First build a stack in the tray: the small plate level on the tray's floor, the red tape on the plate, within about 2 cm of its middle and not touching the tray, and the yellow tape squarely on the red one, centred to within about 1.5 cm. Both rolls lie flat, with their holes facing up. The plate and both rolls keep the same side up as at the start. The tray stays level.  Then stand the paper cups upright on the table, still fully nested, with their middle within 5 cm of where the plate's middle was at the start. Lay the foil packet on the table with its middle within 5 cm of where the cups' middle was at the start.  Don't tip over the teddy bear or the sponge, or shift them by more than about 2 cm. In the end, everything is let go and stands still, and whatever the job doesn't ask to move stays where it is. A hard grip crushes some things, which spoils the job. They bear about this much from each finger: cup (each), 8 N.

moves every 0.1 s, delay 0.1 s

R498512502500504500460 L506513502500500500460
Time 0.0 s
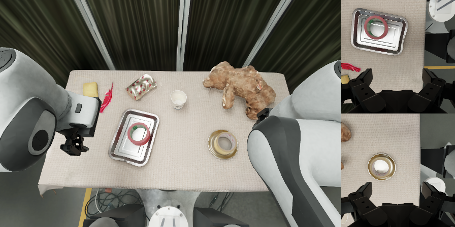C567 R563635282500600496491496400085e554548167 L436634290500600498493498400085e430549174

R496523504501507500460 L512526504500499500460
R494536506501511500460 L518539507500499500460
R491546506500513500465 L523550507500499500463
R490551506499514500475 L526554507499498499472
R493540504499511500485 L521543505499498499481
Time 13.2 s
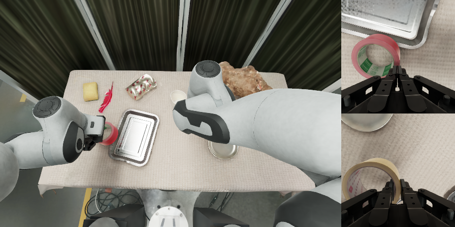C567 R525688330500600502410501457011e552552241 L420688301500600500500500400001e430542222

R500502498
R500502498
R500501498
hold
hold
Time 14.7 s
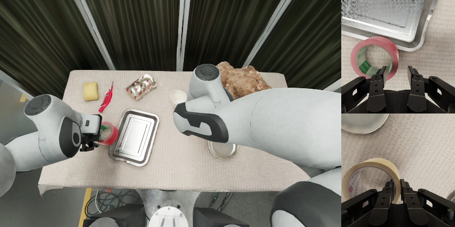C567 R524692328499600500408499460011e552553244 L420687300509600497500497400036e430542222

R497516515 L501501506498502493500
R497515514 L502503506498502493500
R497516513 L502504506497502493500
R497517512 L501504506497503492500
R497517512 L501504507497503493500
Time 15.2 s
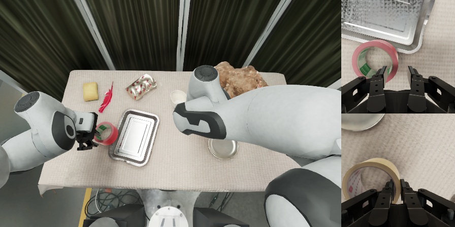C567 R524696330499600499408499461011e552555247 L420686300517598495499495400036e429542223

R498515511 L500504507498502495500
R498512511 L500505506498502497500
R498509511 L500505506499501498500
R498508511 L500505505
R498508511 L500504505
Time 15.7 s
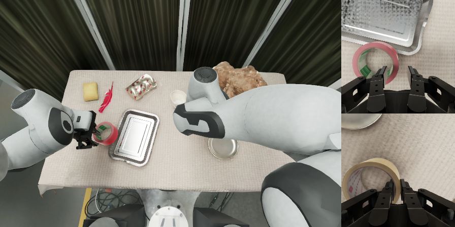C567 R524698330499600499408499461011e552557249 L420686301521598493498493400036e429543225

R498507509 L500504504
R498506506 L501503503
R499504504 L501502502
hold
hold
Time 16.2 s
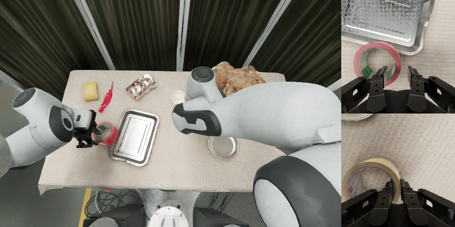C567 R523700333500600501408500461011e551558251 L420687302522597492497493400036e428543227

hold
R501500498
R501500498
R501500498
R501500498
R501500498
R501500498
R501500498
R501500498
R501500498
R501500498
R501500498
R501500498
R501500498
R501500498
R501500498
R501500498
R501500498
R501500498
R501500498
R501500498
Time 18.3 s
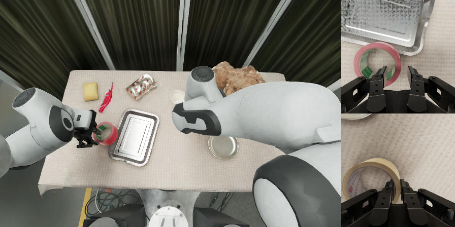C567 R523700333500600501408500461011e551558251 L420687302522597492497493400036e428543227

R501500498
R501500498
hold
hold
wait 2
R499500500500500500514 L502512499500501502500
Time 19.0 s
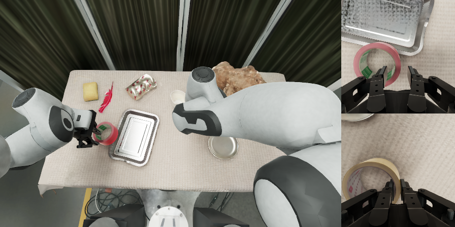C567 R523700332500600501408500461011e551558251 L420687302522597492497493400036e428543227

R499500500500500500512 L505525497501501504500
R499499500500500500512 L507534497501501504500
R499498502 L509542499501501503500
R498482506 L507535501
R498468506 L503525504
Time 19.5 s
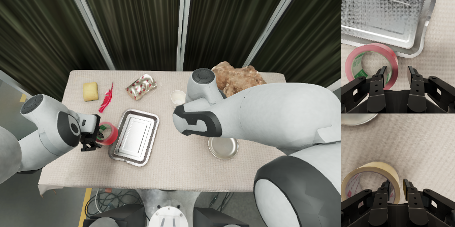C567 R524701331500600500408500461022e551558250 L422693300521598493497493400036e429544230

R507460500500502504500 L501516506
R517456491499504507500 L500509508
R519463487498504508500 L500506509
R528476479497505510500 L501506508
R531487473497505512500 L501506507
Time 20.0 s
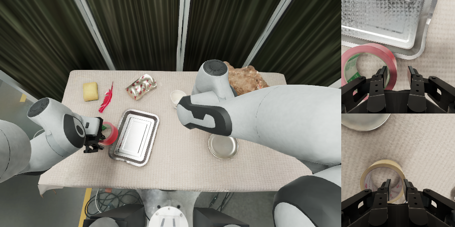C567 R529690332495600501406496465022e554553244 L423697300520598493497493400036e429545235

R534494469497506514500 L501506505
R524496476498504511500 L501505504
R524497477498504511500 L500503502
R524497478498504512500
R527498476498505515500
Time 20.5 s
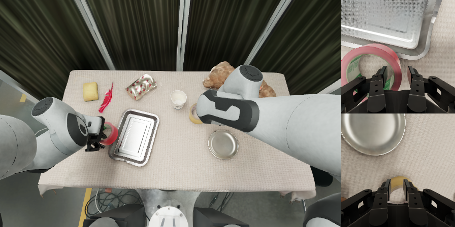C567 R542689324482598498405482473022e559550238 L423699301519598493496493400036e429546237

R520497481499504511500 L500498499
R523499481499504512500 L500498499
R522500480499505513500 L500498499
R526502478499506515500 L500498499
R520500484499504512500 L500498499
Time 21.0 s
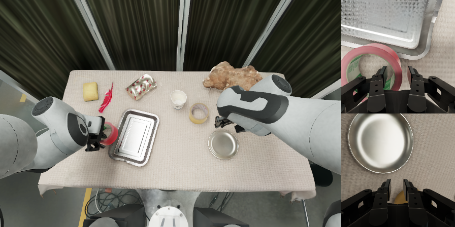C567 R554691316469595497407469481022e564549236 L423699301519598493496493400036e429546238

R523501484500504512500 L500498499
R524502484500505513500 L500498499
R527504482499506516500 L500498499
R520503488500504513500 L500498499
R523505488500505513500 L500498499
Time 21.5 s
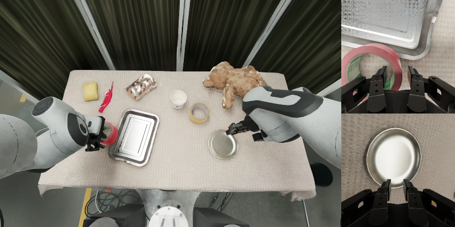C567 R566693308457590497411456489022e569549235 L423699301519598493496493400036e429546238

R522507490500505513500 L500498499
R522507491500505514500 L500498499
R522507494500505513500 L500499498
R514505501501503511500 L500500498
R511504505502503510500 L500500497
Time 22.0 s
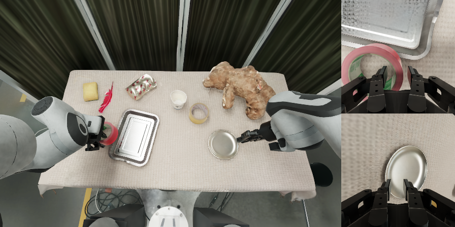C567 R576695300446584497416446497022e575550235 L423698302519598493496494400036e429546237

R507503507502502509500 L500500497
R507502507502502508500 L500500498
R508502507502502508500
R508501507502502508500
R507501508502502507500
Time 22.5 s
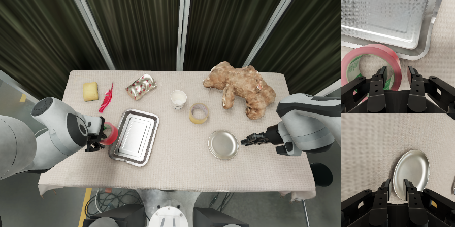C567 R580697298442581498419442500022e579552236 L423698301519598493496494400036e429546237

R507502508503502507500
R507502508503502507500
R505501509503501506500
R503500510503501506500
R501500511503500505500
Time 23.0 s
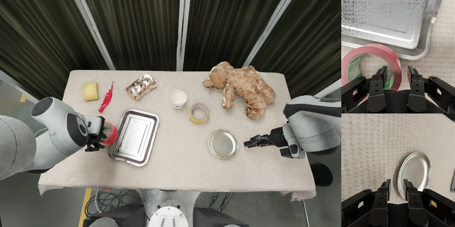C567 R583697296439579499421439502022e581553236 L423698301519598493496494400036e429546237

R499499512503500504500
R499499512503500504500
R499499512502500504500
R500500511502500503500
R500501508
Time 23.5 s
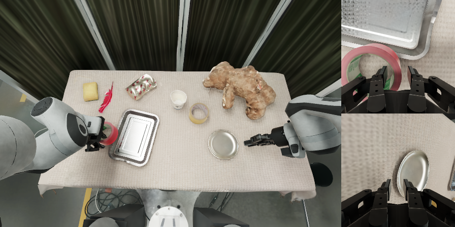C567 R583697298437577500423437501022e582554237 L423698301519598493496494400036e429546237

R500501504
hold
hold
hold
hold
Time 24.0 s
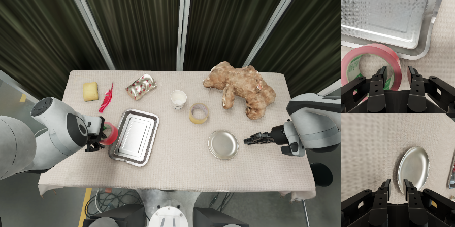C567 R583698299435576501424435500022e583555238 L423698301519598493496494400036e429546237

hold
hold
hold
hold
hold
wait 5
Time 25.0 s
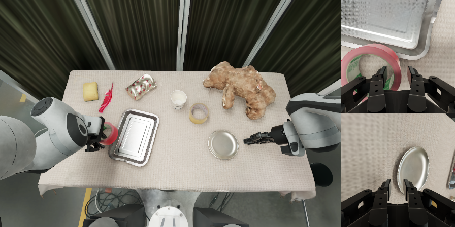C567 R583697299435576500424435500022e583555238 L423698301519598493496494400036e429546237

hold
R499500498
R499501498
hold
hold
hold
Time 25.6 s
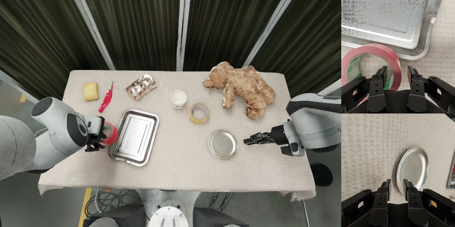C567 R583697299435576500424435500022e583555238 L423698301519598493496494400036e429546237

hold
hold
R494508499 L499500500500500501464
R488515498 L500500500500500501464
R484520498 L500499500500500501467
R483523500 L500499500500500501476
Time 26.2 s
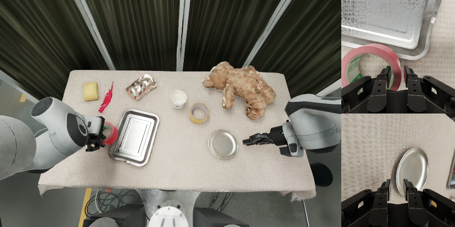C567 R582698298435576501424435501022e583555238 L423698301519598493496494400019e429546237

R484521502 L500499500500500501485
R485519503 L500500500500500500485
R490515503 L499490500500500500485
R495511503 L499482500
R499509503 L499476500
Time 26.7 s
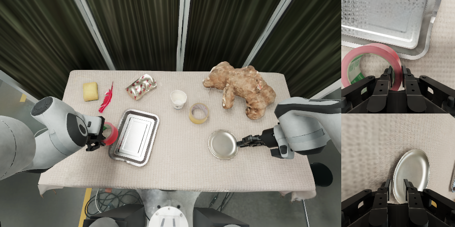C567 R576702298436577500423436503022e582555240 L423698301518598493496493400015e429546236

R501508503 L498476501
R501508503 L495478500502499503490
R500508503 L493482499503499506490
R500507503 L493485497503499507490
R500506503 L494487496504499507490
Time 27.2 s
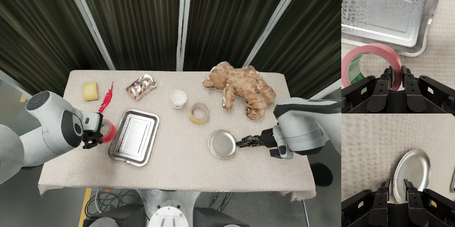C567 R576703298436577500423436501022e582556241 L422691302515599493496494400015e429544230

R501504503 L495489497504499506490
R502501503 L493492498506499508490
R502500503 L491494499507499511490
R501500503 L493496499507499510490
L497497499505499506490
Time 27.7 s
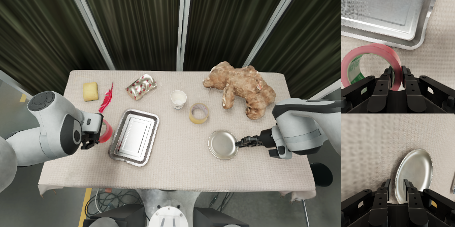C567 R576704298436577500423436500022e583557242 L419688301504600495497496400015e429542224

L499498500504500502490
L499498501504500501490
L499499502504500500490
L499499501503500500490
hold
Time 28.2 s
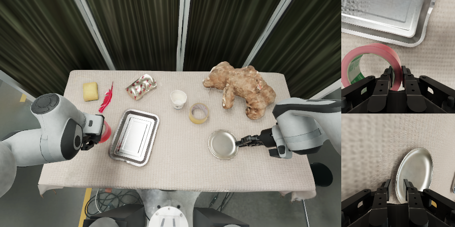C567 R576704298436577501423436500022e583557242 L419687301500600498497498400015e430542223

hold
hold
hold
hold
hold
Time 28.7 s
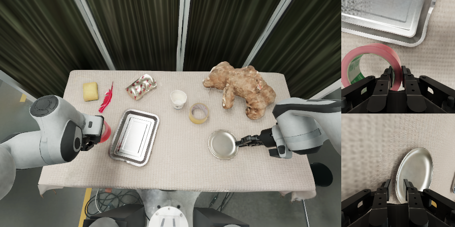C567 R576704299436577501423436500022e583557242 L419687301500600499497499400015e430542222

hold
R499499499500500501478
R499499499500500501478
R500499499500500501481
R501498499500500500491
R501497499500500500495
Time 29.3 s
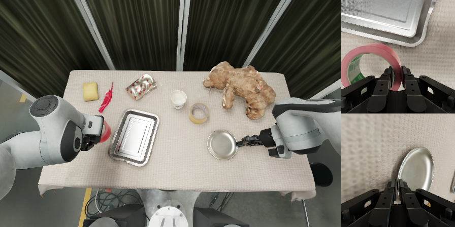C567 R576705299435576500424435500005e583557242 L419687301500600499497499400015e430542222

R502497499500500500495
R500483499500500500495
R498468500
R484465502
R471466504
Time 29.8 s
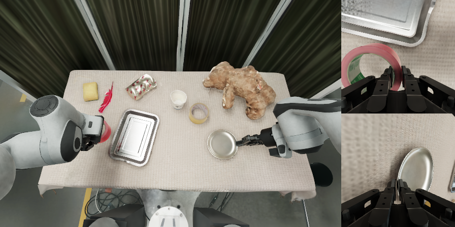C567 R575702299434575501425434500005e583556241 L419687301500600499497499400015e430542222

R458471503499500498495
R462480499498500498495
R458488498498499497495
R458493498498500497495
R455497500499500496495
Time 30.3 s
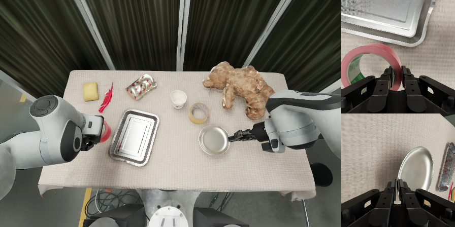C567 R563695302433574500426433498005e576552238 L419687301500600499497499400014e430542222

R464498499499501496495
R462498500499500496495
R461498501499501496495
R457498502499501495495
R466498500499501495495
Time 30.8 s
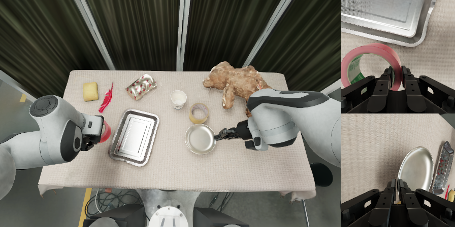C567 R548695304433574499426433497005e572552239 L419687301501600499497500400014e430542222

R464498500499500495495
R463498501499500495495
R459498502499501496495
R466498501499501496495
R464499501499501496495
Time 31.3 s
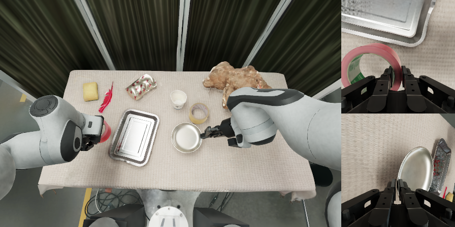C567 R532694306433574497426433496005e567552240 L419687301501600499497499400014e430542222

R463500502499501495495
R459501504499501496495
R466502504499500496495
R464502506500500496495
R463504508500501496495
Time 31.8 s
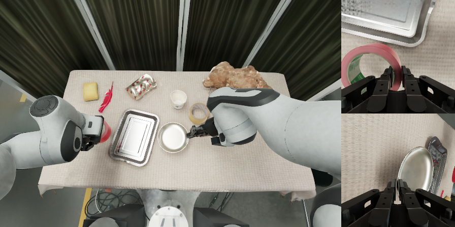C567 R518694307434575496425434495005e562552241 L419687301501600499497499400014e430542222

R458505510500501497495
R465505508499501497495
R463506508
R461506509
R457506511500501497495
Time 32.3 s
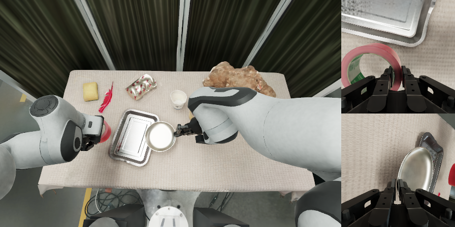C567 R504694308435576495424435494005e558553244 L419687301501600499497499400014e430542222

R464505509
R462505509
R462505509500501498495
R462505510
R464506509500501497495
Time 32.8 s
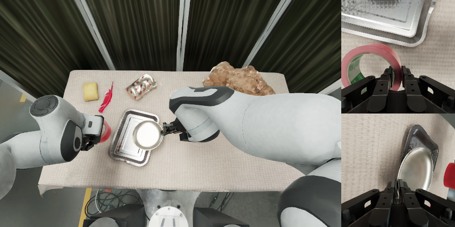C567 R489694310435576494424435493005e554555247 L419687301501600499497499400014e430542222

R475506507
R479505506500501497495
R483505506
R485504506
R485505505
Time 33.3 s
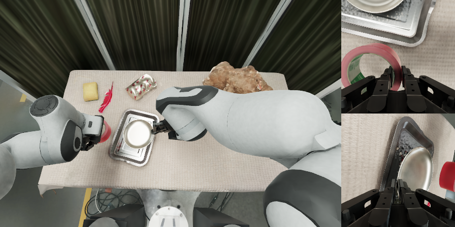C567 R480694312435576494425435492005e551558250 L419687301501600499497499400014e430542222

R486505504500501497495
R487505503500501497495
R488504503500500497495
R489504503500500497495
R491504503500500496495
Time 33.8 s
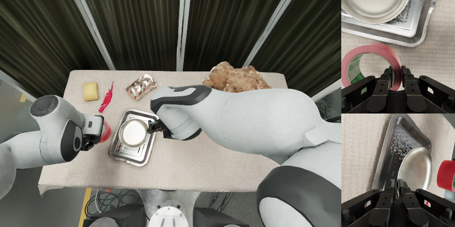C567 R475694313435575493425434493005e550559252 L419687301501600499497499400014e430542222

R494504502500500496495
R496505501500501496495
R498505501501501496495
R499505501501501496495
R499504501501500497495
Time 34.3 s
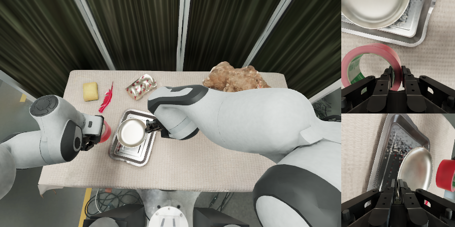C567 R473694313435576493425435493005e549560252 L419687301501600499497499400014e430542222

R499503500500500497495
R499503500
R499502500
hold
hold
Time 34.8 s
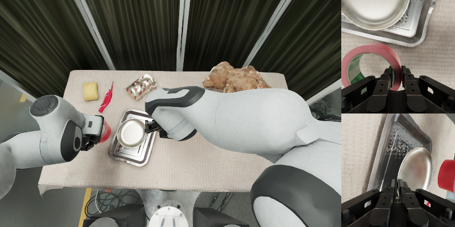C567 R473695313437577494423436493005e548560253 L419687301501600499497499400014e430542222

R502501501
R503501501
hold
hold
hold
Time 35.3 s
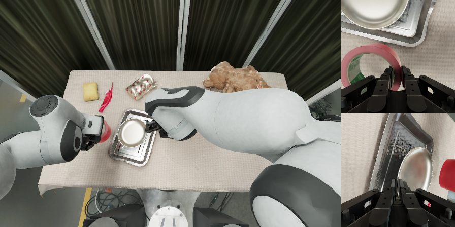C567 R473695314437578494423437493005e548560253 L419687301501600499497499400014e430542222

R499499499
R499499499
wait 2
R499504499
R499509498
R499512498
R500514498
R500513500
R501513502
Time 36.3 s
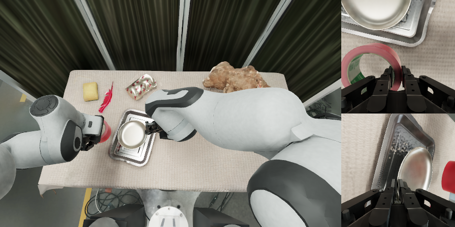C567 R473698312437577492423437494005e548561254 L419687301501600499497499400014e430542222

R501512503
R500512503
R500509503
R500506503
R500503503
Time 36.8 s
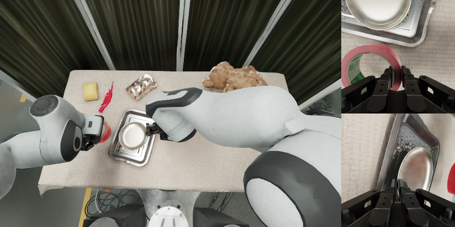C567 R473702312437577492423437494005e548564257 L419687301501600499497499400014e430542222

R500501504503501500495
R500500503
hold
hold
hold
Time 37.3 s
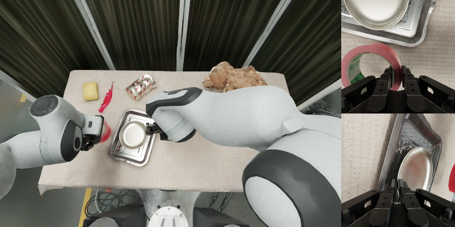C567 R473702313437578494423437493005e548564257 L419687301501600499497499400014e430542222

hold
hold
R504495499500500500514
R509490500500500500513
R513484500500499499512
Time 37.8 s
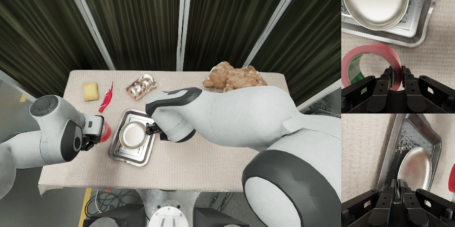C567 R473702313437578494423437493011e548564257 L419687301501600499497499400014e430542222

R517478500501498498500
R522467498502493493500
R527457495503488488500
R524463491501490489500
R530466491502489486500
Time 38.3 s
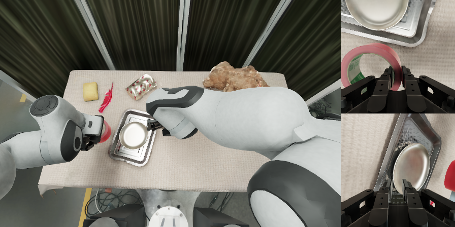C567 R477695317441581494421441484018e548560253 L419687301501600499497499400014e430542222

R537471491503487484500
R548481494503485481500
R555488498503485481500
R547493497501489485500
R548497498501490485500 L512502500
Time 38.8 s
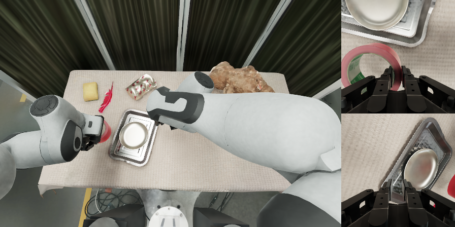C567 R488688320457590493416458465018e548554244 L419687301501600499497499400014e430542222

R549499499502489484500 L524503499
R542499498501490485500 L526504498
R541497498501491486500 L536506497
R540496499501491486500 L541508495
R542496501502490485500 L547511494
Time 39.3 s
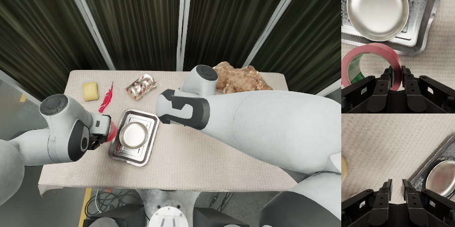C567 R502689324472596494417473451018e548553244 L426687301501600499495499400014e431542222

R544495502502490485500 L550512493
R542495502502491486500 L548513494501497500490
R539495502502493487500 L542512496502497500490
R534495501501494488500 L535511498503497500490
R525495498500497491500 L521509499503497500490
